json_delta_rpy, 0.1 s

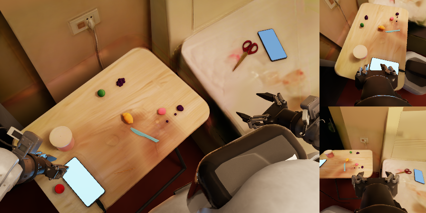R 298 -340 291, 80 20 -57, 25 -97 1, 90. L 415 225 211, 19 -32 -93, -87 -50 0, 50. Camera 24 99 1187, 39 -20 -90, -47 -88 0

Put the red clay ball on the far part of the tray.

{"left": {"position": {"x": -14.6, "y": 17.6, "z": -1.9}, "rotation": {"roll": 0.5, "pitch": 0.5, "yaw": -0.1}, "grip": 0.57}}
